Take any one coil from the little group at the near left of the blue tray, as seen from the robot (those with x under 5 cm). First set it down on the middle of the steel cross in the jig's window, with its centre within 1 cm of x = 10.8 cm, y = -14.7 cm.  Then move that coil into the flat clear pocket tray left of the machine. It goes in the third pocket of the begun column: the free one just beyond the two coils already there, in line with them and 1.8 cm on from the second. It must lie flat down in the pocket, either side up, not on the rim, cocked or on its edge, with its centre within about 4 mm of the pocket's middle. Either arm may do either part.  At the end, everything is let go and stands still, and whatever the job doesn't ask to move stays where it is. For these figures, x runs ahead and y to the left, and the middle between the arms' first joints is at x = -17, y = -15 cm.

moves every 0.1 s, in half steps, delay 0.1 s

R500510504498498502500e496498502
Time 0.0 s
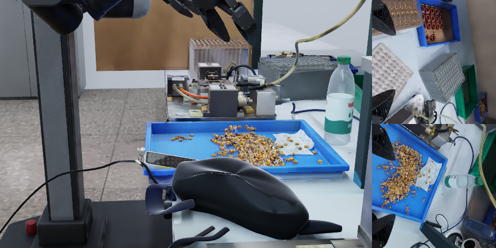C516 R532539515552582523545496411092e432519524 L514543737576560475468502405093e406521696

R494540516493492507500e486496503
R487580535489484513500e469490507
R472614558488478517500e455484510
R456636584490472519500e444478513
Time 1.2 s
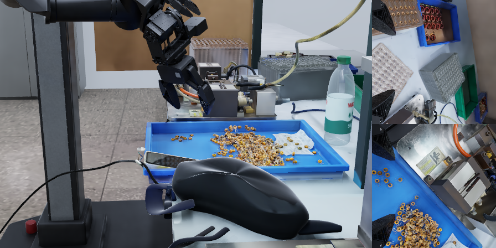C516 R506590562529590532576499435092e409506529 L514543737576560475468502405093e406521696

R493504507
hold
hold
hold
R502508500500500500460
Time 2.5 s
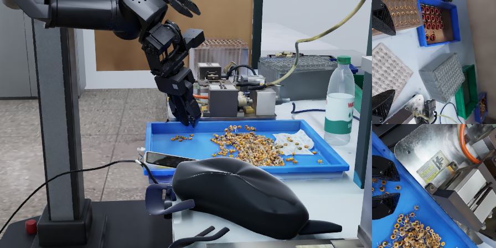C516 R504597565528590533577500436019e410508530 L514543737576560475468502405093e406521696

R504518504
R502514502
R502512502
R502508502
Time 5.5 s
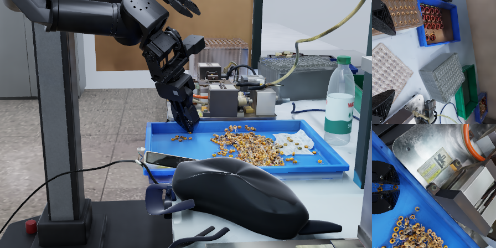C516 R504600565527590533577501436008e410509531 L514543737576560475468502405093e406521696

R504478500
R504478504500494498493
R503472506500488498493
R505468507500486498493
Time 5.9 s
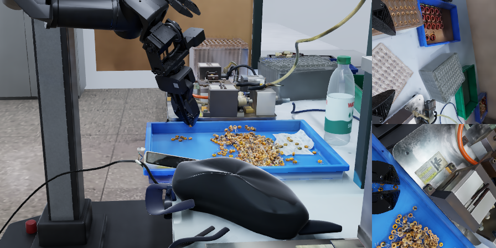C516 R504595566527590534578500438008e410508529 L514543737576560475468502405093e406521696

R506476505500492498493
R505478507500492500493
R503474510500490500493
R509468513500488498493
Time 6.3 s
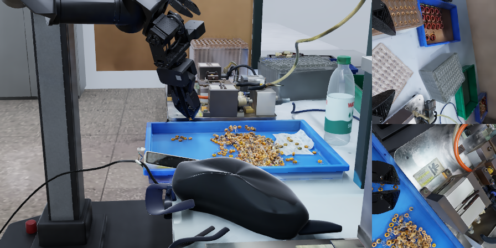C516 R505591567524590536582501443008e412506526 L514543737576560475468502405093e406521696

R507474513500490498493
R509474513500490498493
R506472517500488498493
R510468517500488498493
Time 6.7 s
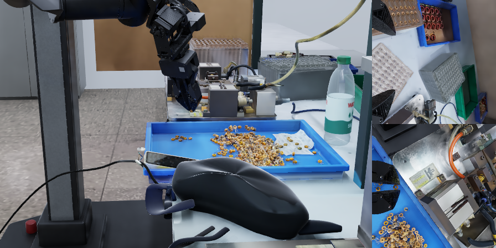C516 R505586569522590537586500449008e414506522 L514543737576560475468502405093e406521696

R507474515500490498493
R509474515500490498493
R506474517500488500493
R510470517500488498493
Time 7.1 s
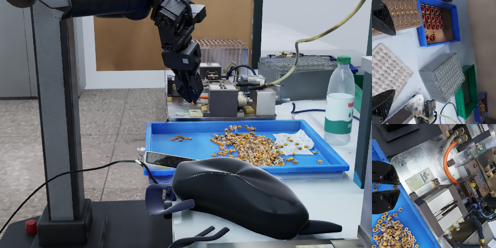C516 R506581571519590538589500455008e417506519 L514543737576560475468502405093e406521696

R509472515502490498493
R508474517502490498493
R508472517500490498493
R508470519500488498493
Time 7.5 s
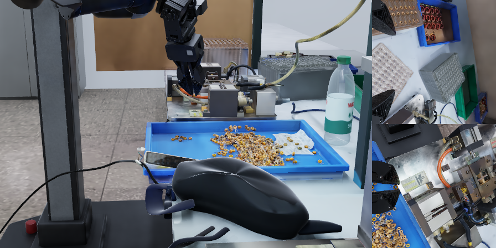C516 R506577574517590540592500461008e422506516 L514543737576560475468502405093e406521696

R508472519500488498493
R508474517500490498493e522512496
R508472519500490498493e522514498
R510470521502490498493
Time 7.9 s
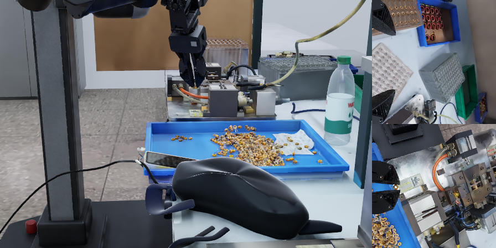C516 R507572576514590540595500467008e427507513 L514543737576560475468502405093e406521696

R510472521502488498493
R507482513500494498493
R503492506
R502496504
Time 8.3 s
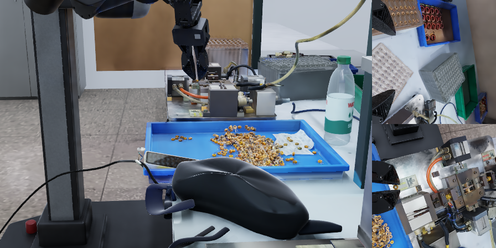C516 R508568579512590541596500472008e431508512 L514543737576560475468502405093e406521696

R502496502
R502496502
R502496502
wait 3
R503500506502498500493e504504500
R508502519504498500493e514512503
R512504537508496501493e525522509
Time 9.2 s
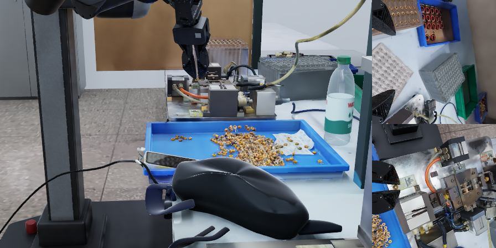C516 R509568580512590542596500473008e432509512 L514543737576560475468502405093e406521696

R516506558512492501493e539530512
R523506573514490501493e555536515
R528504585514486499493e568540519
R529500593512484499493e582540522
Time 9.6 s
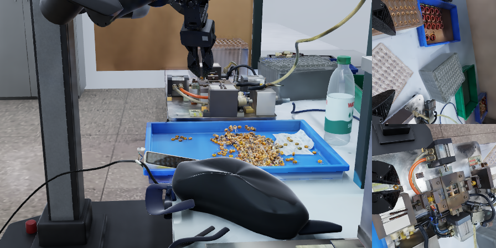C516 R512569592509586550598502479008e441514515 L514543737576560475468502405093e406521696

R524500599510480501493e592536525
R522498599508478499493e600528526
R521500591506476499493e604518524
R518502580500474498493e606508525
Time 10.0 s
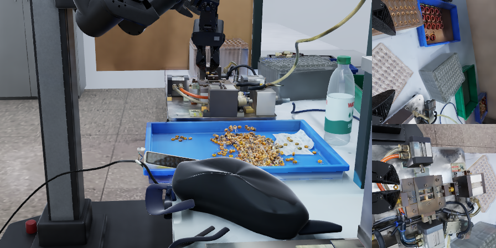C516 R517569611501583556600503493008e459520519 L514543737576560475468502405093e406521696

R520504566494474497493e608500525
R517508556492476495493e602490524
R516512540490478495493e593482519
R516514524486482497493e583478518
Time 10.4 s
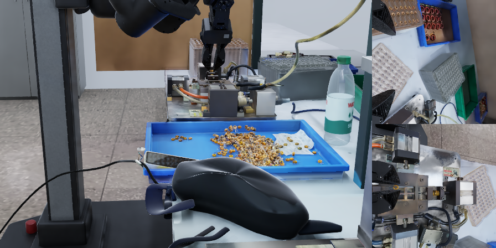C516 R520570623494585553600502510008e479520523 L514543737576560475468502405093e406521696

R519512512486484495493e573476517
R517510508488486495493e559476514
R514510501490492497493e543480510
R510508499494496497493e525488507
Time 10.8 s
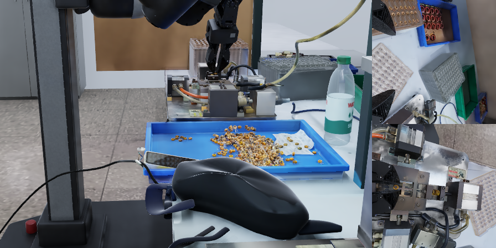C516 R523573625491589545598500519008e491516526 L514543737576560475468502405093e406521696

R504504500e510496503
hold
hold
hold
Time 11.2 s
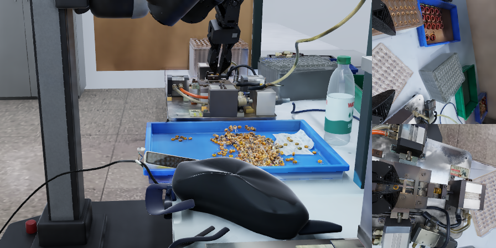C516 R524573625491590543598500521008e494515527 L514543737576560475468502405093e406521696

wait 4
R497508510
R494516518
R494512516
R495514514
R494518516
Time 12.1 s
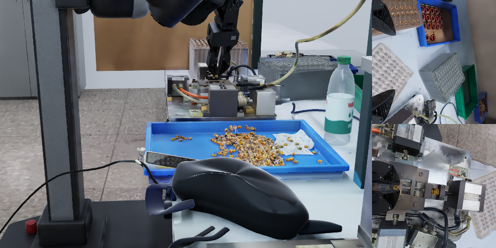C516 R524576627491590543598499521008e494516528 L514543737576560475468502405093e406521696

R493520513
R495520508
R498516502
R496512500
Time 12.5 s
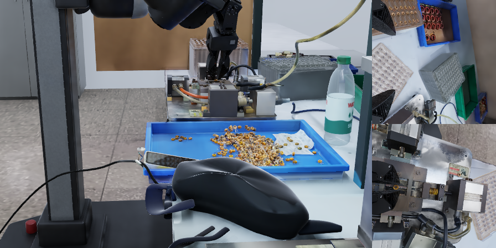C516 R523579629491590543598499521008e494517530 L514543737576560475468502405093e406521696

R496508502
R498508500
R498506502
R498504502
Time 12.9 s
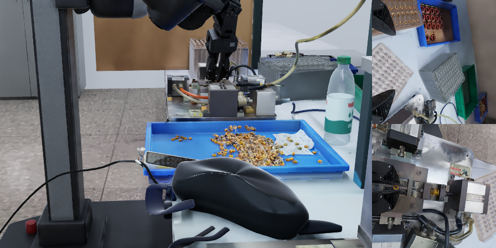C516 R523580629491590543598500521008e493518530 L514543737576560475468502405093e406521696

R498502502500500500514
R498502500500500500510
R498502500500500500508
hold
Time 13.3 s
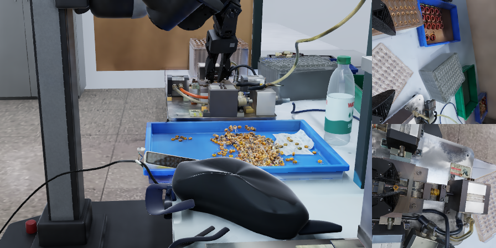C516 R523581629491590543598500521015e493518530 L514543737576560475468502405093e406521696

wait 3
R500498500
R500494500
R500490500
R500486500
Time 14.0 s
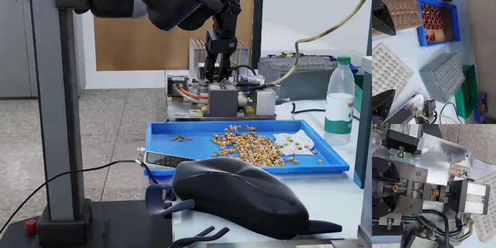C516 R522580629491590543598500521016e493518530 L514543737576560475468502405093e406521696

R502478498500500500520
R505472494500500500520
R507470493500500500516
R507470491500500500506
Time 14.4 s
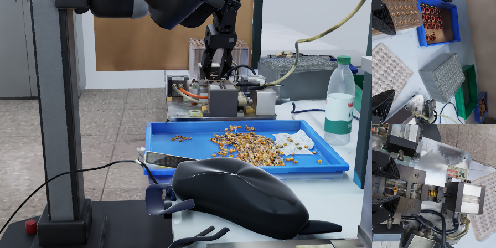C516 R522577629491590543598500521032e494517530 L514543737576560475468502405093e406521696

R507470489
R508470485
R507478489
R505490494
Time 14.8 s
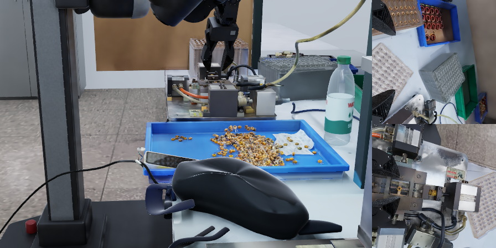C516 R523571627490590543598500521035e496515528 L514543737576560475468502405093e406521696

R502496496
R502498496
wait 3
R503498488500502500500e495496491
R504498464504508502500e477490464
R503496430506514505500e453478431
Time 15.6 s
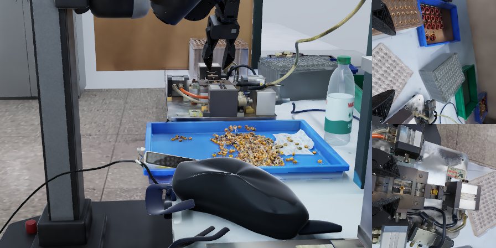C516 R523570625491590544598500520035e494513525 L514543737576560475468502405093e406521696

R504490402506516505500e433462409
R501478390506516503500e425442400
R497468391504514498500e427426404
R495464407502510496500e438420419
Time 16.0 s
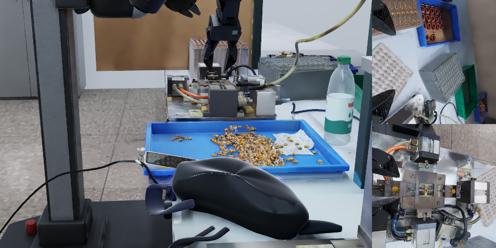C516 R523567606493587549599502510035e483505509 L514543737576560475468502405093e406521696

R491466433500506496500e456428441
R492478459e475452465
R495490485e489480487
hold
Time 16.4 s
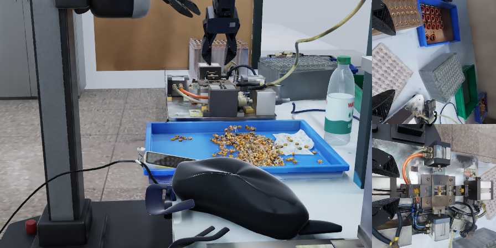C516 R522561595497587549600500507035e475493499 L514543737576560475468502405093e407521696

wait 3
L502502496e502502500
L512506485498504500500e508504503
L525512470496508500500e516510506
L539516454494512501500e523514508
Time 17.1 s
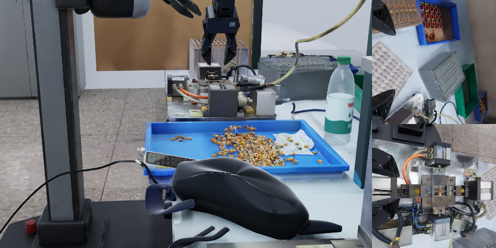C516 R522561595497587549600500507035e475492498 L515543736576560474467501406093e408522696

L551520435492516501500e531518511
L560520418490520501500e539520512
L564522404490522503500e545522512
L567520390492526503500e551522513
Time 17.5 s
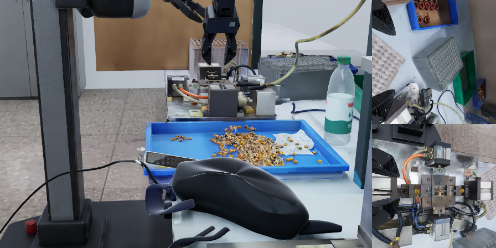C516 R522561595497587549600500507035e475492498 L525548723571559463457495410093e414525698

L567518374492530503500e555522511
L562516363494534503500e559520512
L554514357496536504500e561518512
L547514352498536504500e563516512
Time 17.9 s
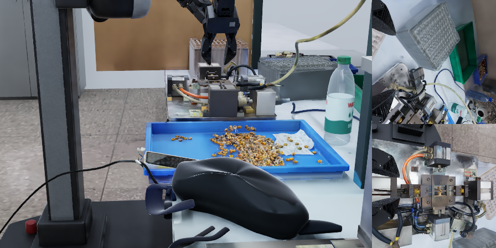C516 R522561595497587549600500507035e475492498 L537552699561559447440490421093e425529700

L535512351501536506500e565514512
L523512352505538507500e567510513
L513512353508540505500e567508513
L498516361510540505500e563504512
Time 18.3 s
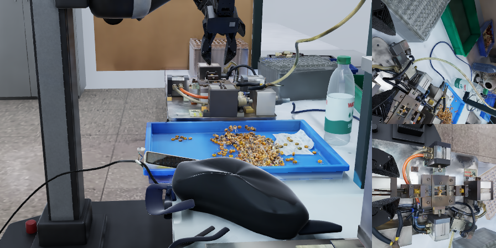C516 R522561595497587549600500507035e475492498 L544554670544563435423489437093e438532703

L485518372514538503500e561500512
L475522385518536504500e559498512
L468524398520534504500e559496512
L462528412520534502500e555494513
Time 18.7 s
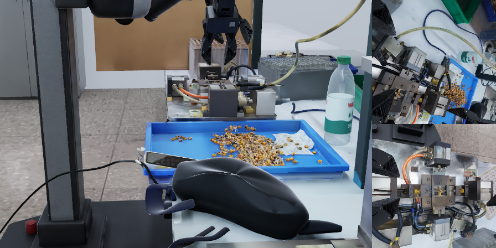C516 R522561595497587549600500507035e475492498 L541558647525571434410492457093e449532705

L457532427522532502500e549492513
L455536443522528502500e545490512
L454534455522526500500e541490512
L457536470522522500500e535490512
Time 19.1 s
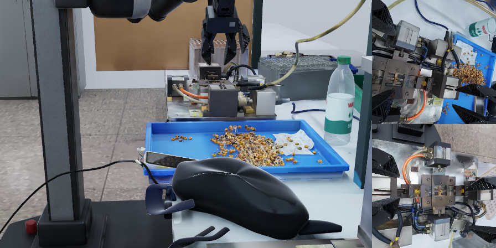C516 R522561595497587549600500507035e475492498 L533564634512580442403496475093e459530707

L458534478520520500500e531490511
L465530488518518500500e527490511
L470526495516514500500e521490510
L476522498512510499500e517492508
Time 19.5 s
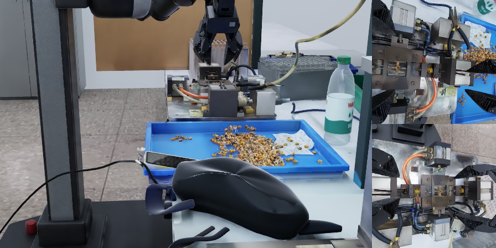C516 R522561595497587549600500507035e475492498 L526570630506587452401499487093e464529709

L480518500508508501500e511494507
L490510503506504501500e508496505
L498504504e504498500
hold
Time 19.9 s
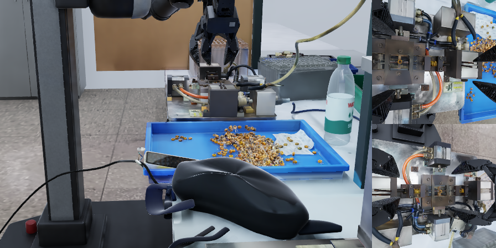C516 R522561595497587549600500507035e475492498 L523573630504590456400500491093e467528710

hold
hold
hold
L500508498500500500460
L503514494500500500460
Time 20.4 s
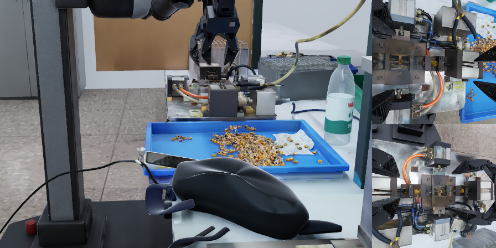C516 R522561595497587549600500507035e475492498 L523573630504590456400500491091e467528710

L503516492500500500460
L503514492500500500460
L501516494500500500460
L501516494498500500469
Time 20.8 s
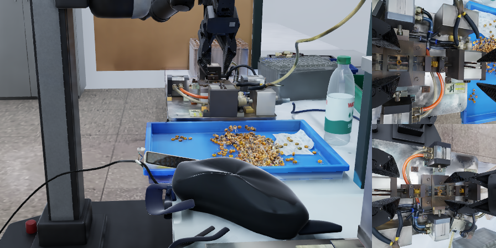C516 R522561595497587549600500507035e475492498 L524577629504590457400500491041e466528709

L500514496498500500482
L500512498500500500493
L500506498
L500502496
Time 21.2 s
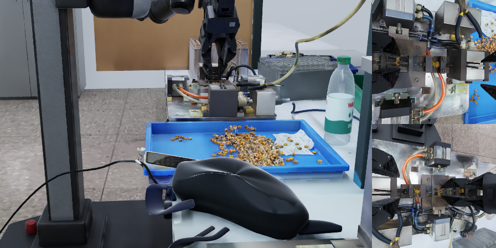C516 R522561595497587549600500507035e475492498 L524579629504590457400500491017e464529708

L500502496
hold
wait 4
L500504500
L500506500
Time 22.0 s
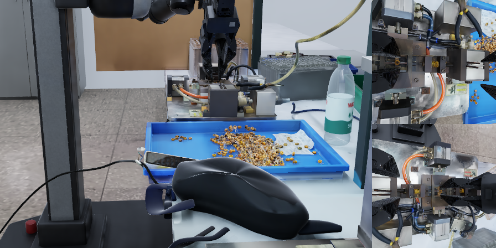C516 R522561595497587549600500507035e475492498 L524580628504590457400500492017e464529708

L500506500
L500506500
L500506500
L502506502
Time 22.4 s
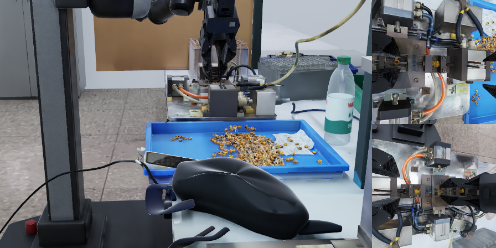C516 R522561595497587549600500507035e475492498 L524581628504590457400500492017e464529708

L502502502500500500483
L502500502500500500483
L500500500500500500489
L500500500500500500493
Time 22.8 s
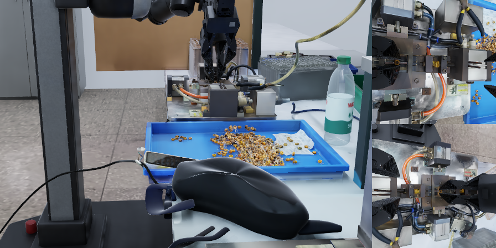C516 R522561595497587549600500507035e475492498 L524581628504590456400500492008e463529708

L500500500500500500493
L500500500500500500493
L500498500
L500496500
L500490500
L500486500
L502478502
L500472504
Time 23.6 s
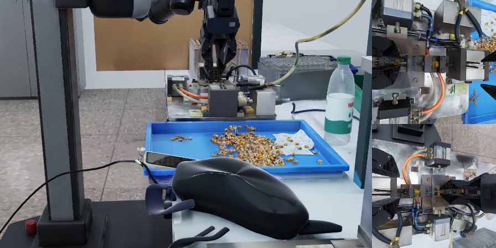C516 R522561595497587549600500507035e475492498 L524579628503590456400500492008e464529708

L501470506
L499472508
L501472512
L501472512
